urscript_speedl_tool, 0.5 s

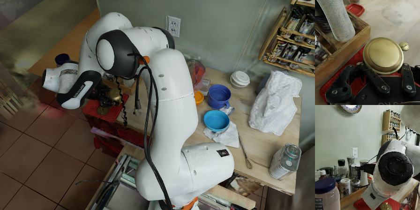R -210 846 646, 67 71 23, 33 0 -94, 62. Camera 878, 0 81 58, 100 0 0

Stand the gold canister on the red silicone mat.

speedl(in_tool([0.001, -0.001, 0.000, 0.00, 0.00, 0.00]), a=5)
rq_move(21)
